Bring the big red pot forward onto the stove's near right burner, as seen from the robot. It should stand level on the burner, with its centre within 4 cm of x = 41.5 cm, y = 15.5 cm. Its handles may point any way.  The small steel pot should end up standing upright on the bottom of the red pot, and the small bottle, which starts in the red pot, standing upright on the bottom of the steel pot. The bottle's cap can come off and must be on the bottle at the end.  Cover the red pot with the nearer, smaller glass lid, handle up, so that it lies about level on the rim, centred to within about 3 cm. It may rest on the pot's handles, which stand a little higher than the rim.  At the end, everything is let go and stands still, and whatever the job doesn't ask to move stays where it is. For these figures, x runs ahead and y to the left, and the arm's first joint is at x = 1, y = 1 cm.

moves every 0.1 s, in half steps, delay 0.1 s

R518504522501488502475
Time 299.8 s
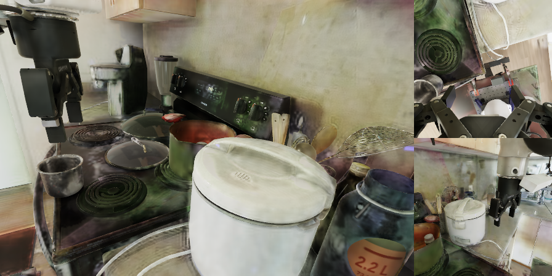C524 R446541331503600498526497404089e341473270

R535508545499474503475
R554512567498464505478
R567512580498458505488
R567510575497460506500
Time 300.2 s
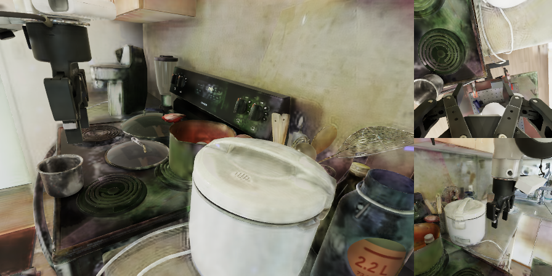C524 R449543336503600499536498407065e345471272

R570508576497458506500
R572506575497456506500
R568504568498460505500
R572506571497460506500
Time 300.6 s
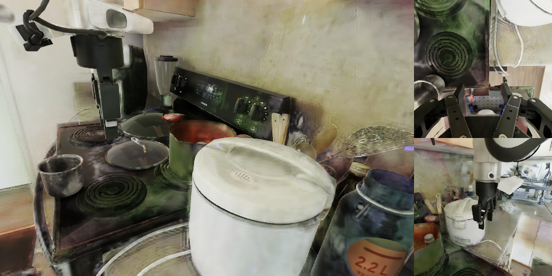C524 R457545347500600498554498416064e359466278

R574506571496458505500
R570506567497460504500
R572506571496458505500
R575506573496456505500
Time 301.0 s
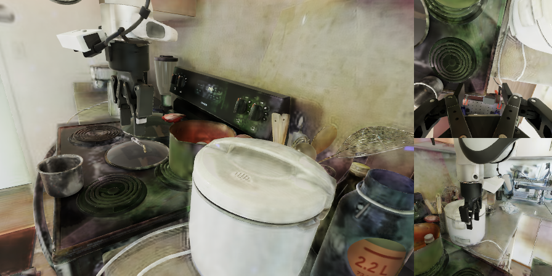C524 R464547356498600497569499427064e371464286

R570506567495460503500
R572506571495458503500
R573508572495458503500
R565504567495460503500
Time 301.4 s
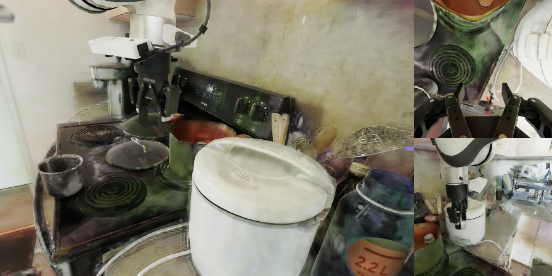C524 R473549366498600496581499442064e382465293

R566506569493458504500
R567506571491456505500
R562504565491460505500
R566504569491460505500
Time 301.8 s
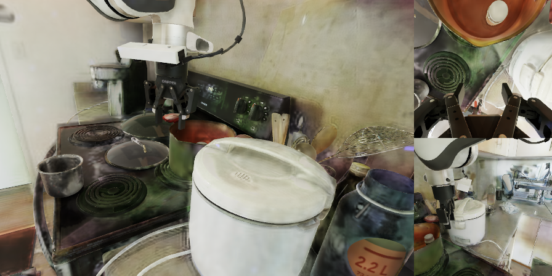C524 R481551376498600494591499459064e393468302

R568506572491458505500
R564504568493460504500
R565506572492458502500
R567508571492458502500
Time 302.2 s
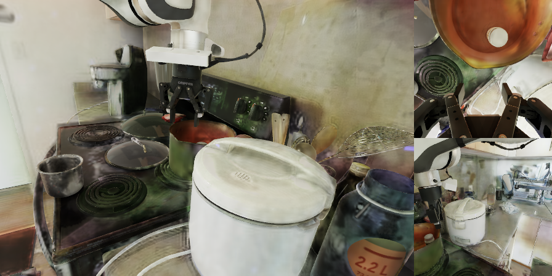C524 R489553386499600491597499477064e403473310

R564506568492460502500
R552518556493468504500
R543528543495476503500
R534532530496482502500
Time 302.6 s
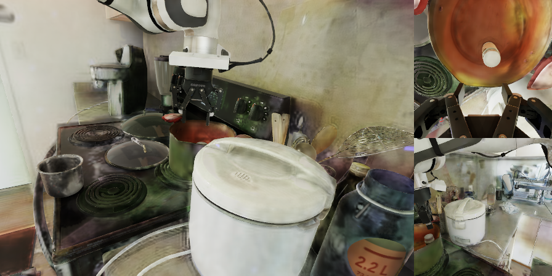C524 R496555395500599488600499494064e411480318

R525528521496486500500
R520520516497488499500
R516512514497490499500
R516510514499490498500
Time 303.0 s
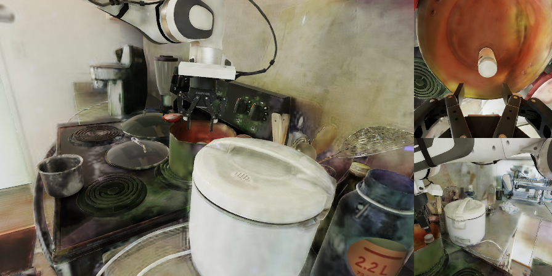C524 R499561397499599487600501499064e415484322

R516510512499492498500
R516512512499492498500
R516512514499492498500
R516506512499492498500
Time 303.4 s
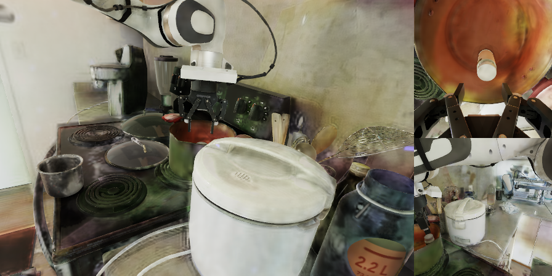C524 R500563398499599486600501501064e416485323

R515502510501494497500
R514498509501494497500
R513496507500494496500
R511496508500494496500
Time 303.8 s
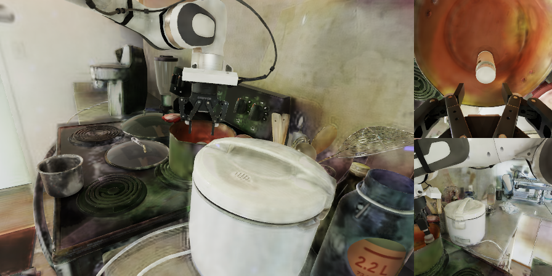C524 R500564399499599486600501502064e416486323

R510496506
R508498507
R506498503
R504500503
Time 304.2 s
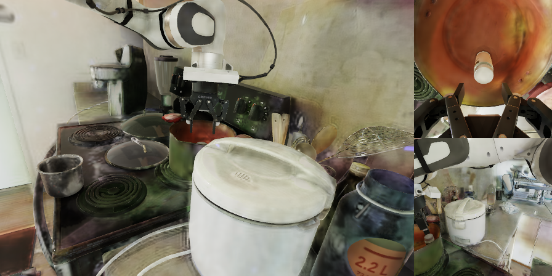C524 R501563399501599486600500504064e416486324

hold
hold
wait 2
R500530500
R500554500
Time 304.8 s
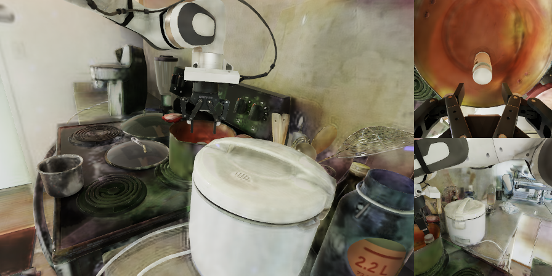C524 R502564400501599486600499505064e417487324

R499572498
R494574494
R494564492
R494548489
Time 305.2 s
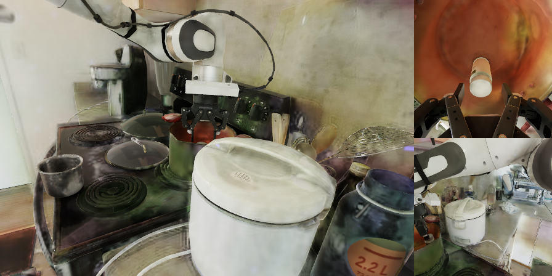C524 R502573401501599486600500506064e418489325

R493536488
R495528487
R495524487
R495522487
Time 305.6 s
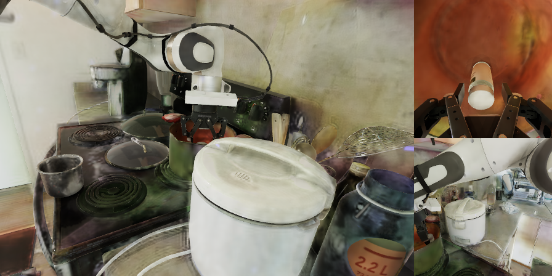C524 R502579401501599486600500507064e419490326

R497522486500506500500
R497522486500506500500
R497520486500506500500
R497514486500506500500
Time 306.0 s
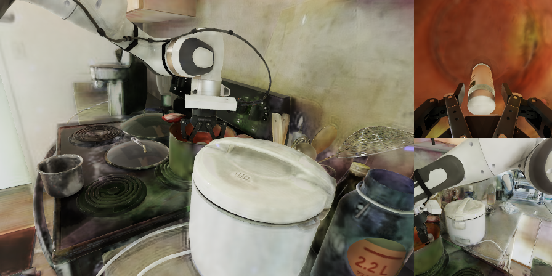C524 R502581401501599486600500507064e419490326

R497508486500506500500
R497504486500506500500
R497504486500506500500
R496502488500506500500
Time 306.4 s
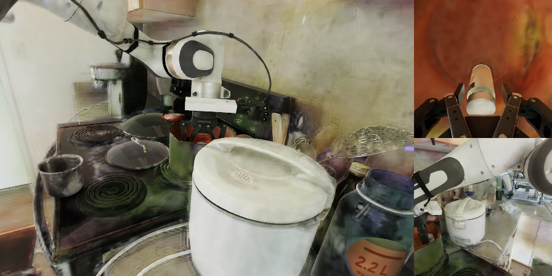C524 R502583401501599486600500507064e419490326

R495500491
R493496495
R494494497
R494492497
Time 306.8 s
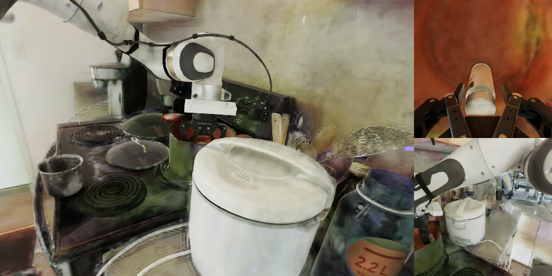C524 R502584400501599486600500505064e419490325

R495494498
R497496499
hold
hold
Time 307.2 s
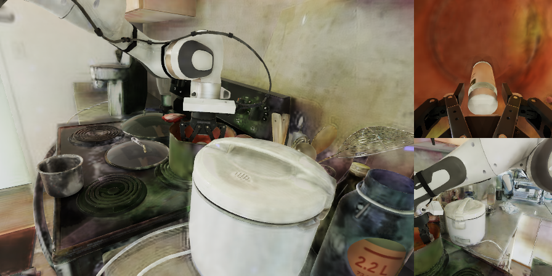C524 R501582399501599486600500504064e419489325

hold
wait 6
R501502502500500500460
R501502502500500500460
R501502502500500500460
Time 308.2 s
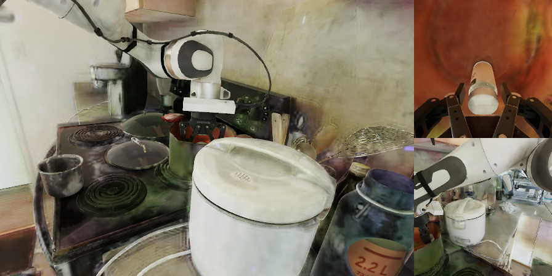C524 R501582399501599486600500504056e419489325

R501502502500500500460
R501502502500500500460
R501502502500500500460
R501502502500500500460
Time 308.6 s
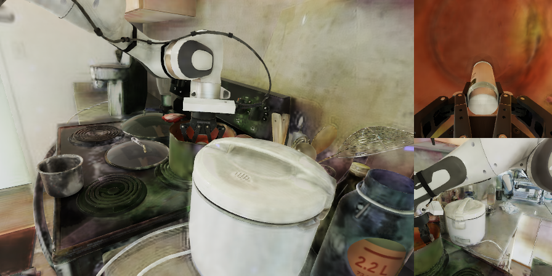C524 R501582399501599486600500504043e419489325

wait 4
R501464502
R501426502
R499380503
R495342498
R486322496499502503490
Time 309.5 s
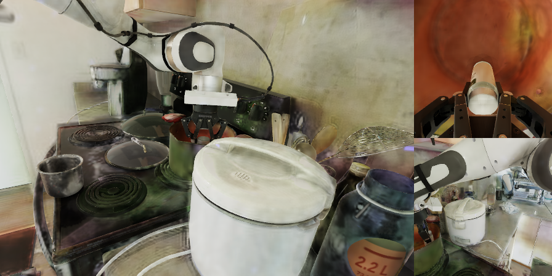C524 R503575400502599487600499503043e418488325

R482318492
R455346483498516505490
R432374475497530506490
R412418470497544506490
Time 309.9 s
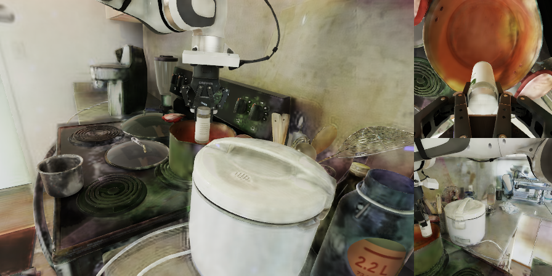C524 R500552400500599487600499499043e415485323

R400450465497550506490
R421472467496536505490
R415484459496538505490
R407488452496544505490
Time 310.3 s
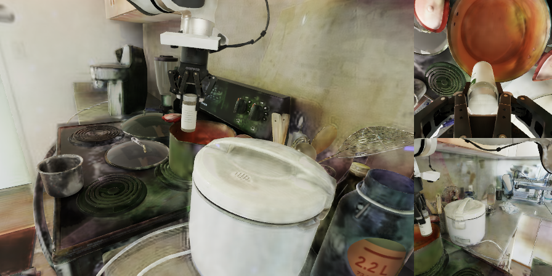C524 R489545399495599488598502478043e410481320

R423488457495534503490
R417488456496538502490
R411488457498542501490
R428490463500534500490
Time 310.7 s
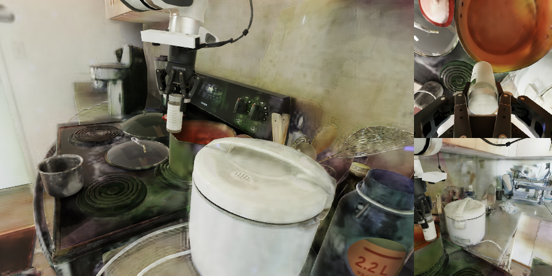C524 R479545395490599487591504460043e405476316

R420492461500538500490
R412494458500542500490
R428494463500534500490
R419496459500536500490
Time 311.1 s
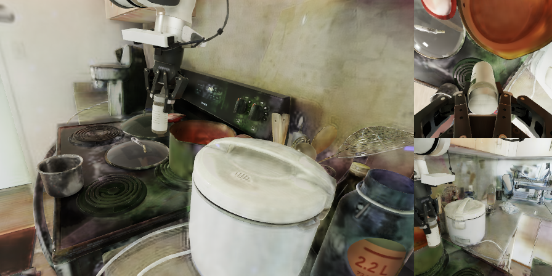C524 R469545392486598489582506443043e399472311

R412498458500542500490
R428498463500534500490
R420500461502538499490
R413504460502542499490
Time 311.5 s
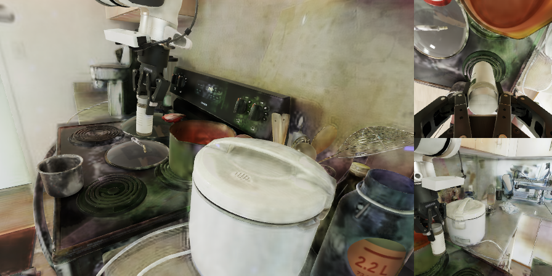C524 R460546389483598492570507429043e392468305

R429502465502534499490
R420504461502536499490
R413508460502542499490
R428506466502534499490
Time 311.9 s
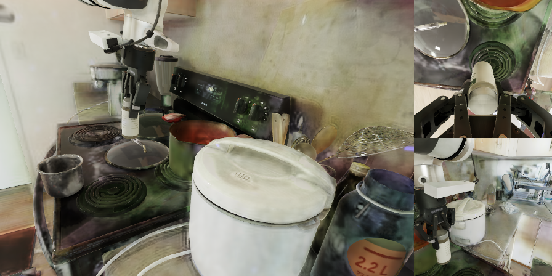C524 R450548386480598496556508417043e385466299

R419510464502538499490
R412512463502542499490
R427508469501534497490
R420512465501536497490
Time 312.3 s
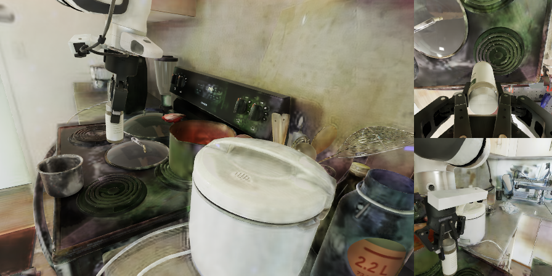C524 R441551383478598501539510408043e378465293

R415514464503540496490
R428510468503534496490
R421512463503538496490
R414514462503542496490
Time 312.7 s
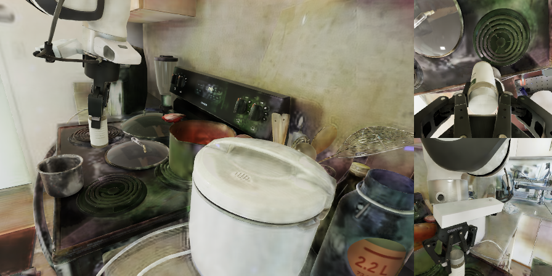C524 R431554381478597506521510403043e370464286

R428512468501534497490
R428512466503534496490
R430512467503534496490
R433512468503534496490
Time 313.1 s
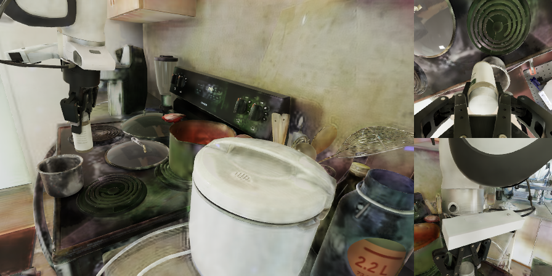C524 R421557378478597510504511401043e362466279

R449506473502524495490
R456504476502522495490
R462502480502520495490
R463502481502518495490
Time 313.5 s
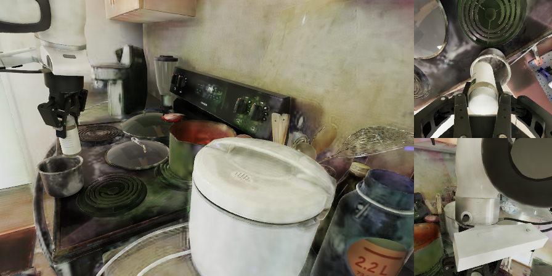C524 R414559375479597514491512401043e355468274

R466502482500516496490
R468502483500514496490
R472500486500514496490
R473500487502512495490
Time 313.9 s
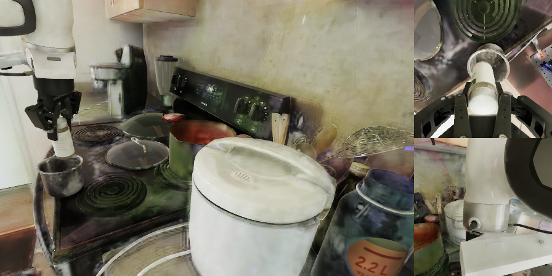C524 R411561374480597516483512402043e351469271

R473500487502512495490
R476498488500510496490
R481496490500506496490
R486494491
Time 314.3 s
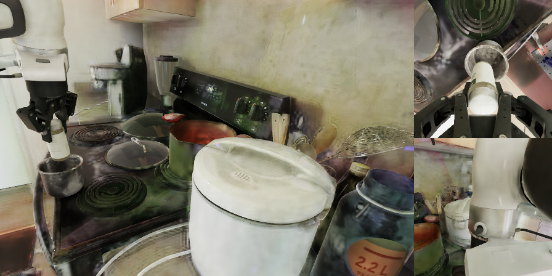C524 R408562373481597517478513403043e348471269

R490494494
R492494493
R493494495
R493494495
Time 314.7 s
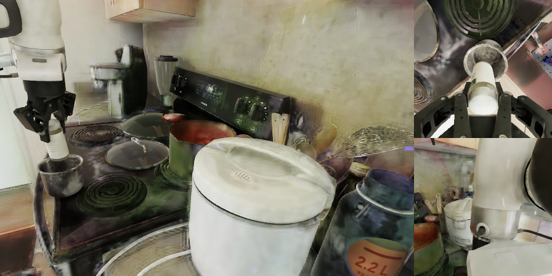C524 R407561373482597517477513403043e347471268

R495496496
R497498495
hold
hold
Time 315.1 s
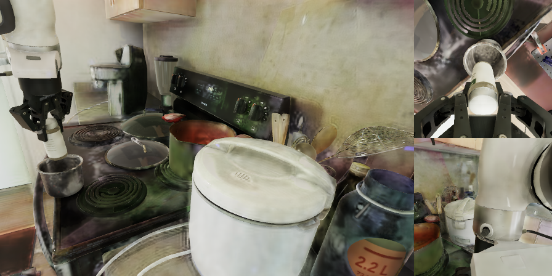C524 R406561372484597517477514404043e346472267

hold
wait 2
R500530504496500500490
R498560508490500498490
R498562508490500498490
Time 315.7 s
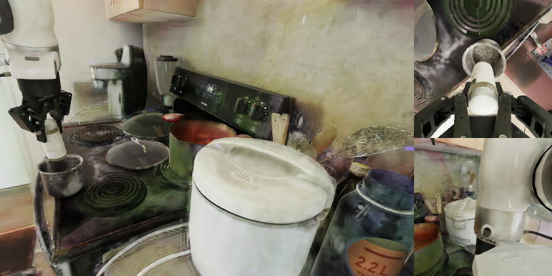C524 R406562372484597517477513403043e346472267

R500576513487500498490
R501576515487500498490
R504576516487498498490
R505556513490498498490
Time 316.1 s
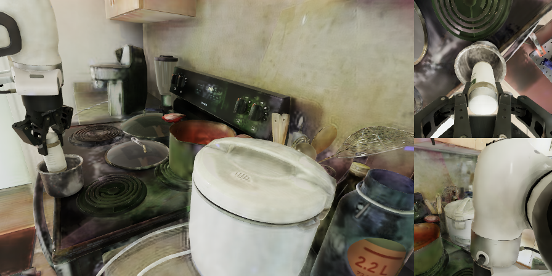C524 R405572372485598511477508403043e348470271

R505548513492498498490
R506542511492498498490
R506540511494498497490
R505538509494498497490
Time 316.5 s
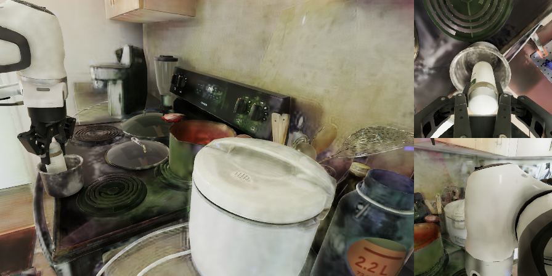C524 R404579373484598508477504403043e351468276

R506534506494498497490
R507530505494498497490
R507528505494498497490
R507526505493498495490
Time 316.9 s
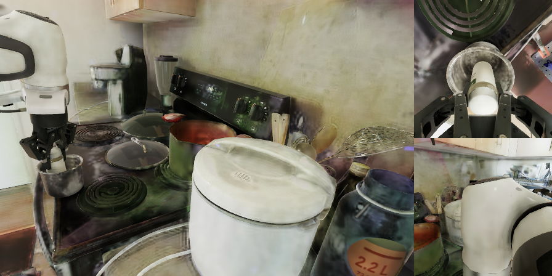C524 R403583374484599506477502403043e354467279

R507526505493498495490
R509520504495496496490
R509514504495496496490
R511510503497496495490
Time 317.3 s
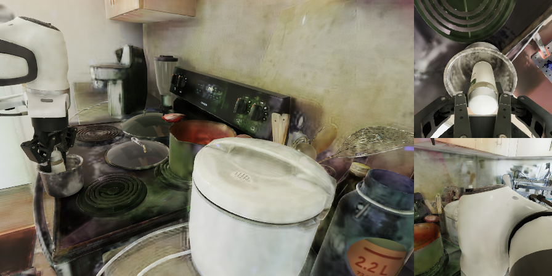C524 R403585374485599504477501403043e355467281

R511508503497496495490
R511506503
R511506503
R509506504
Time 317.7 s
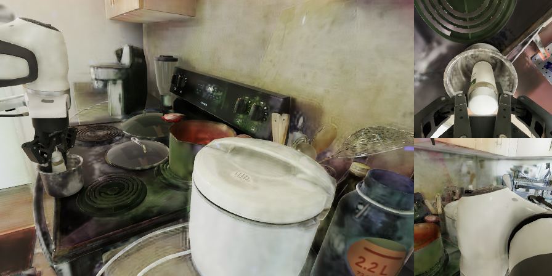C524 R403586374486599504478500403043e355467281

R505504504
R502504504
R501504502
R501504502
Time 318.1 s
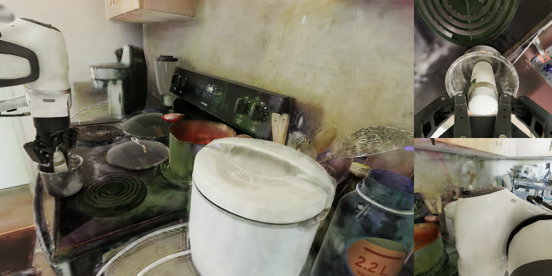C524 R404586375487599503479500402043e356466281

R500504500
hold
R500504500
hold
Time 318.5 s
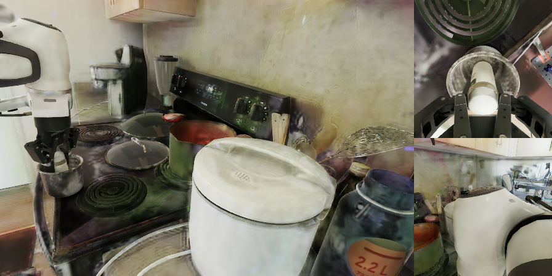C524 R404586375487599503479500402043e356466282

hold
R499504498
R499504498
R499504498
R499504498500500500514
R499504498500500500511
R499504498500500500511
R499502498501500502505
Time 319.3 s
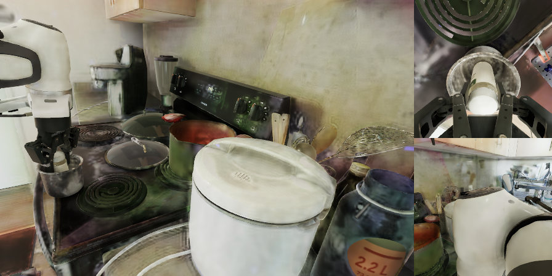C524 R404587375487599503479500402051e357466282

R499494498
R499490498
R499490498
R499490498
R499490498
R499490498
